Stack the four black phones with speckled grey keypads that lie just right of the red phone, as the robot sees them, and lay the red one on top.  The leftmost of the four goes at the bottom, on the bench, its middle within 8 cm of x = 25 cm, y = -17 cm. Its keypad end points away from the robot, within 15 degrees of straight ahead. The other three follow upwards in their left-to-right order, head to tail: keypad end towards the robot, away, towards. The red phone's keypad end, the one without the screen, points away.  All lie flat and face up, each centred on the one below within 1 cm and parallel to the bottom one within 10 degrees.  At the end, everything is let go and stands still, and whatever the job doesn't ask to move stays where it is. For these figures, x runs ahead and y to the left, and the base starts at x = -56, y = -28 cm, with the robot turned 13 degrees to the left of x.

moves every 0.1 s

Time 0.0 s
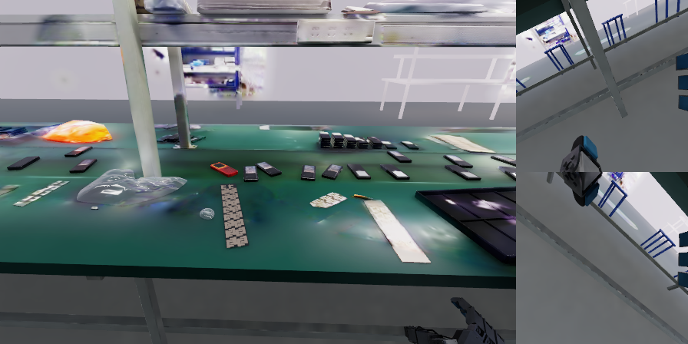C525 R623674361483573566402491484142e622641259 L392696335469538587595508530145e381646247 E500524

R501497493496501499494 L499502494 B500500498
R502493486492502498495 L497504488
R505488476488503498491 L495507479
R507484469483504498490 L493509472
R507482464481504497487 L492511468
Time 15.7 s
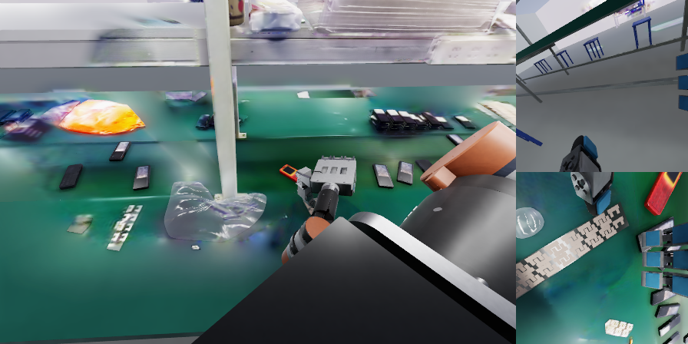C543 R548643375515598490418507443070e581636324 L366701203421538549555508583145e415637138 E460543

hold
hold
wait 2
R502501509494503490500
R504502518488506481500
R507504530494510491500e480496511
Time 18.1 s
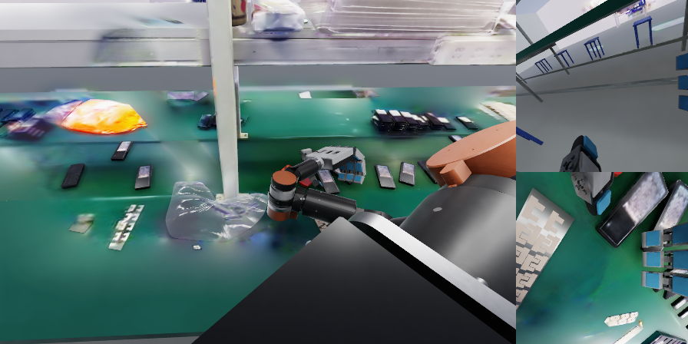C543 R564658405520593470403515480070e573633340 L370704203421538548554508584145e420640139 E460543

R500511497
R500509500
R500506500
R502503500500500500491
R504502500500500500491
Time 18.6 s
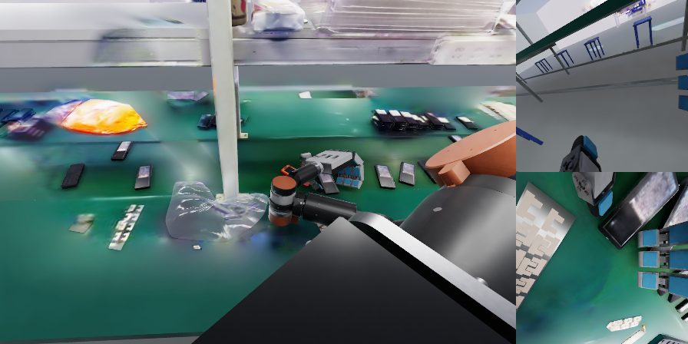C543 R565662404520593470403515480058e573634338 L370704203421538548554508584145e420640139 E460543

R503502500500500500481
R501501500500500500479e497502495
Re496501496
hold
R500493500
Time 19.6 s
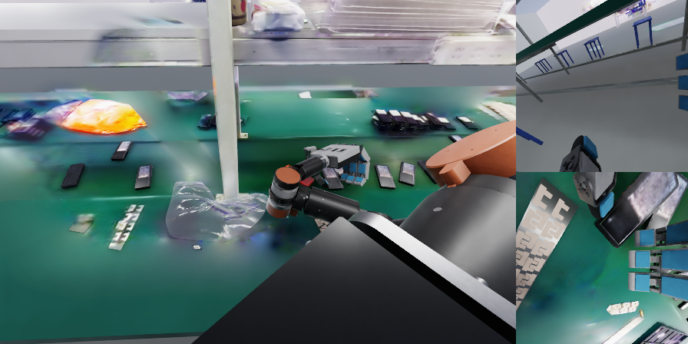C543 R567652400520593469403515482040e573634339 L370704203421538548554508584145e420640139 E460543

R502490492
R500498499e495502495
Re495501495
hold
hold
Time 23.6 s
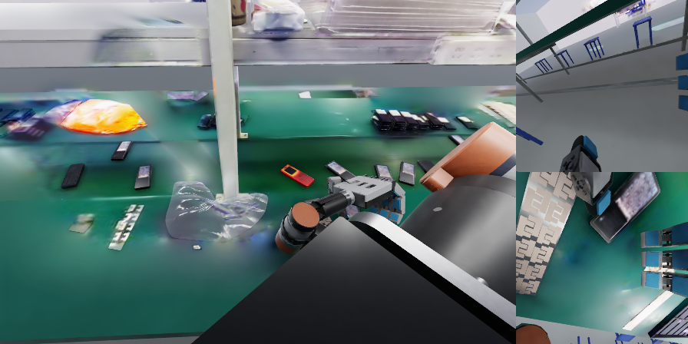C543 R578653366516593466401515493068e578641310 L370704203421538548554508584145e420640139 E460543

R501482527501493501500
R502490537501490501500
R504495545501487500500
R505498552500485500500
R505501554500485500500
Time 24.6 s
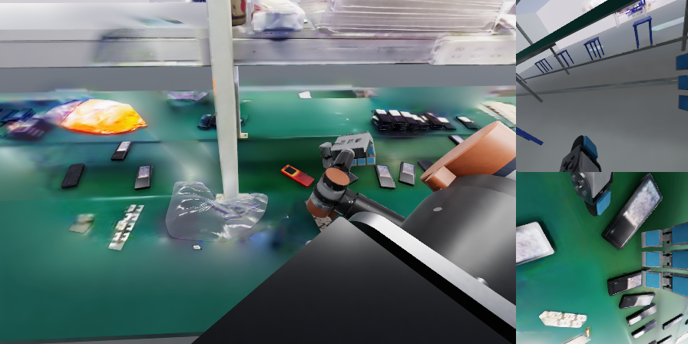C543 R581653418530593479418514445069e597638329 L370704203421538548554508584145e420640139 E460543

R504502532500491500500
R504501522500495499500e514493512
R502500511e509495508
R501499503
hold
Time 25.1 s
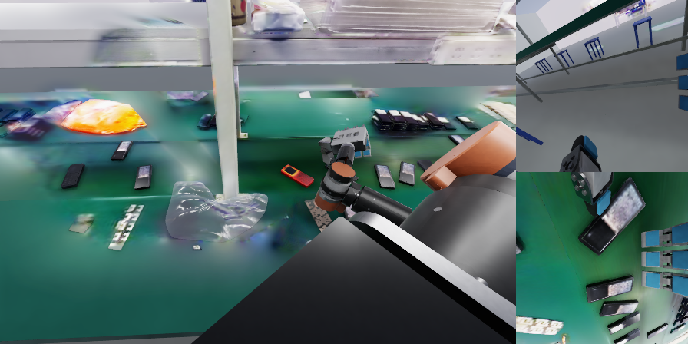C543 R582654426532593482422515439069e602636334 L370704203421538548554508584145e420640139 E460543

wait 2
R501508496
R501515492500499501500
R501515494
R501513498
R501509499
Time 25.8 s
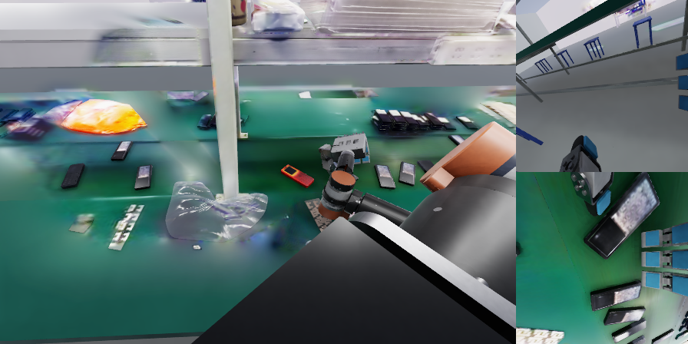C543 R582660424531593482422514439069e605636330 L370704203421538548554508584145e420640139 E460543

R500505499
R502503501500500500489
R504503503500500500489
R503502502500500499475
R501501500500500500480
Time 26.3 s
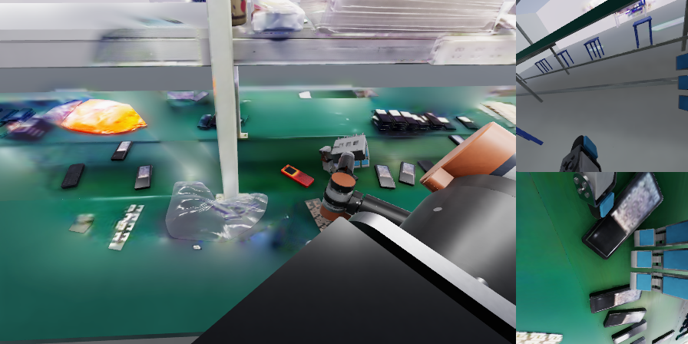C543 R583662424532593482422514438040e605636330 L370704203421538548554508584145e420640139 E460543

hold
hold
R500494500
R500487500
R500479501500497500500
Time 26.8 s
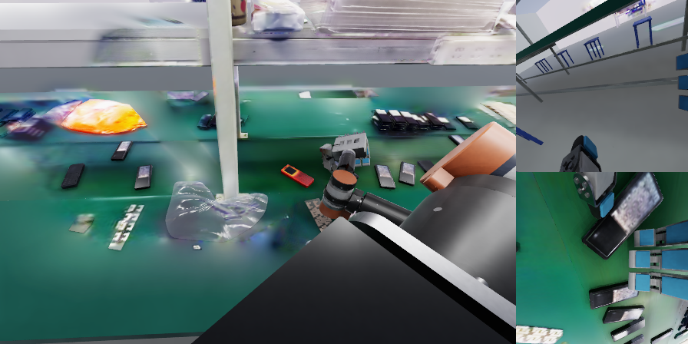C543 R583659424532593482423514438040e605636331 L370704203421538548554508584145e420640139 E460543

R500474500500494500500
R500478500500492500500
R500483500500491500500
R500491499500495500500
R500497500
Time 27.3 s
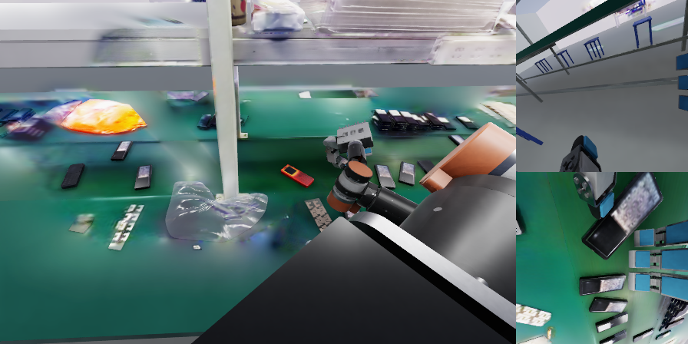C543 R583650424534593486431514429040e611634331 L370704203421538548554508584145e420640139 E460543

hold
hold
R500499500501495500500
R500499500501490500500
R501500498500482500500
R500500497500476500500
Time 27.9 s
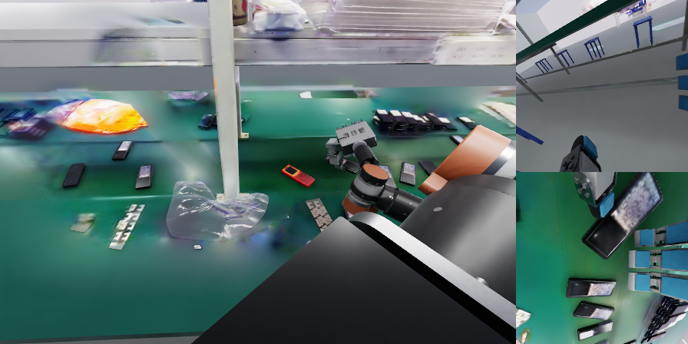C543 R582649424535593494448514416040e624629326 L370704203421538548554508584145e420640139 E460543

R501500494500471499500
R500500492500467499500
R502500489500467498500
R503500487500467498500e523482476
R502500485500467499500e506499482
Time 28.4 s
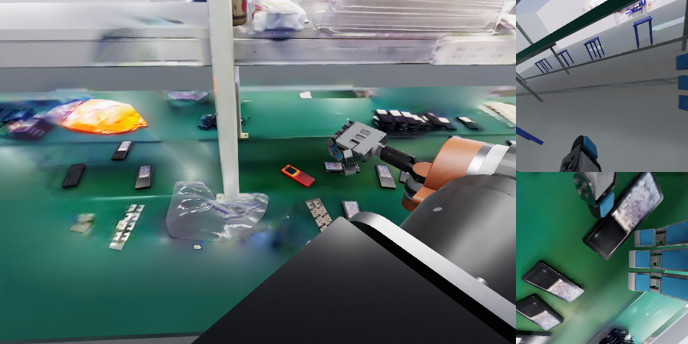C543 R580649418532593517509515402040e645615316 L370704203421538548554508584145e420640139 E460543

R501500483500468499500
R497498480500468500500
R497498479500467500500
R497498476500467500500e503491525
R497498474501468500500e501490528
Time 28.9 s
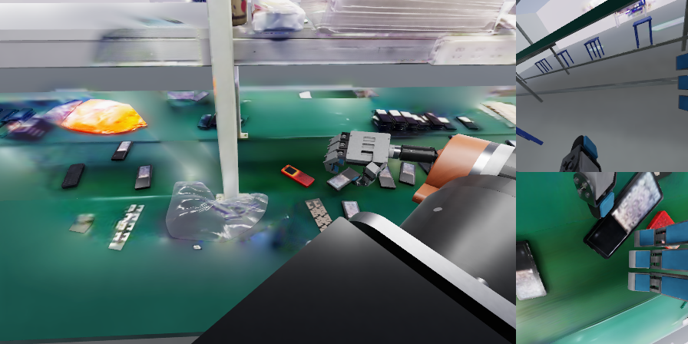C543 R578649405516593533567515427040e647612322 L370704203421538548554508584145e420640139 E460543

R496498472501468500500
R495498468500468500500
R495498465500468500500
R494498463500468500500
R495499466500473499500
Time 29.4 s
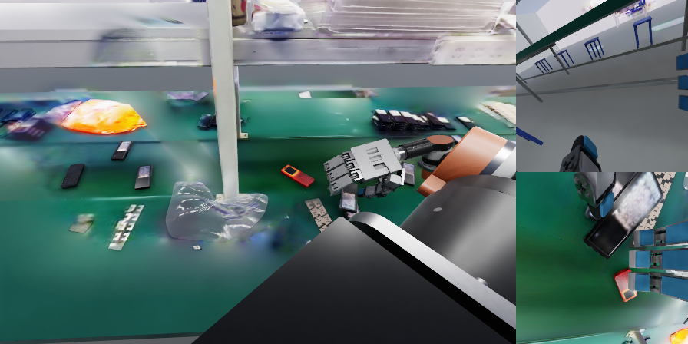C543 R575649385494593536596515478040e644607337 L370704203421538548554508584145e420640139 E460543

R495499469500477499500
R496499477500483500500
R498499484501488500500
R499500491500494500500
hold
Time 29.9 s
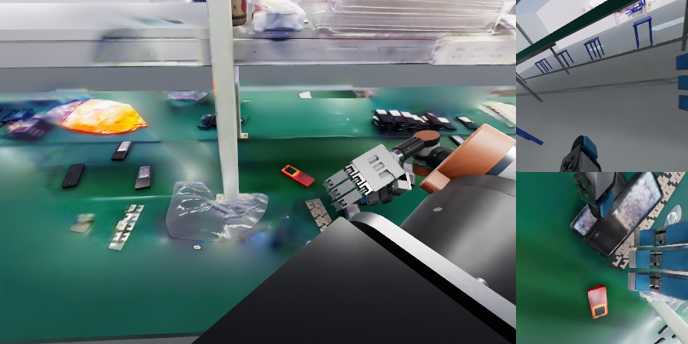C543 R574649376486593534599514502040e642607342 L370704203421538548554508584145e420640139 E460543

hold
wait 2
R506504501
R513509502500501500500
R512515502
R510519501
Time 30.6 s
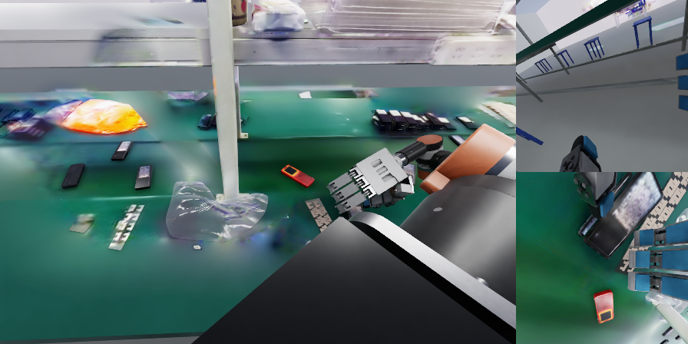C543 R577652377486593534599515501040e642607341 L370704203421538548554508584145e420640139 E460543

R505516500
R501512500
R500508500
R500505500
R500503500500501500525
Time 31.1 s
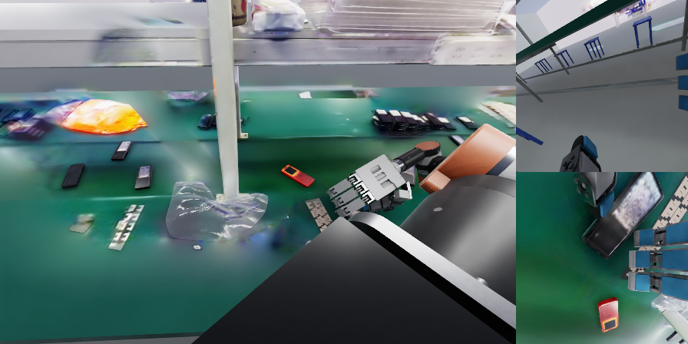C543 R579659377486593534599514500044e640609342 L370704203421538548554508584145e420640139 E460543

R500501500500501500525
R500499500500500500521
R500498500500500500512
R500498500500500500506
hold
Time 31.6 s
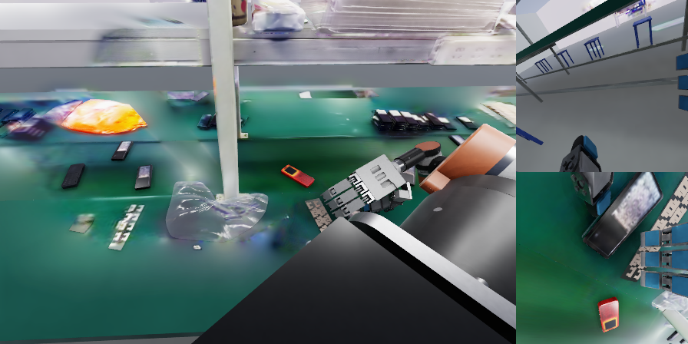C543 R579658377486593534599514500068e640609341 L370704203421538548554508584145e420640139 E460543

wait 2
R500491500
R500483500
R503481506501505500500
R505480511501510500500
R510488517500517500500
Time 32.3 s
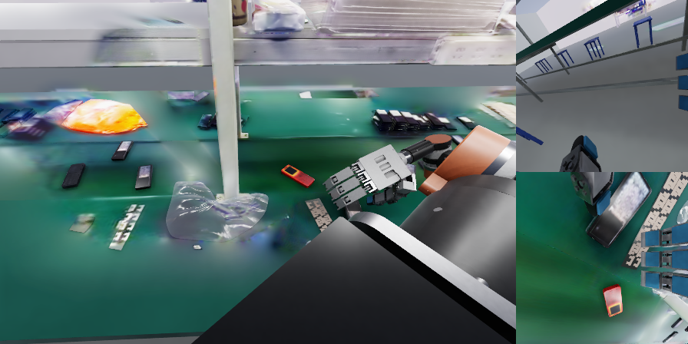C543 R580650381491593536598515489068e645606337 L370704203421538548554508584145e420640139 E460543

R514497523500523500500
R518501527499530500500
R520501530499536500500
R521500528500537500500
R520500526500537501500
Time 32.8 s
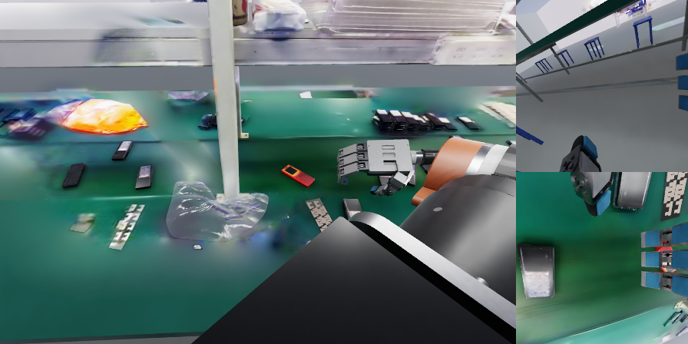C543 R590650397514593535572515433069e651607317 L370704203421538548554508584145e420640139 E460543

R520500524500537501500
R519500522500537500500
R518500520500537500500
R518500519500537501500
R517500517500537501500
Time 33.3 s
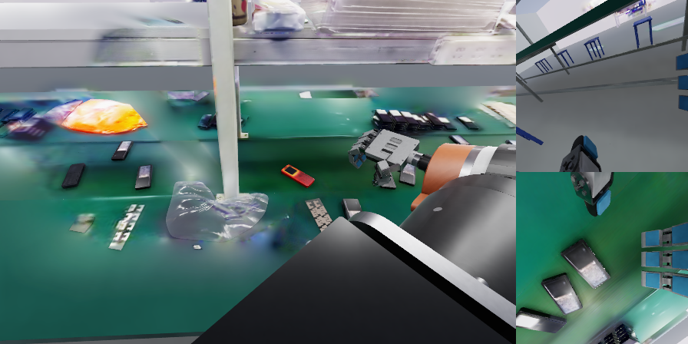C543 R600650409532593519516515402069e647614298 L370704203421538548554508584145e420640139 E460543

R515501515500537500500
R513502513500537500500
R513503512500537500500
R511504511500536501500
R510504511500536501500
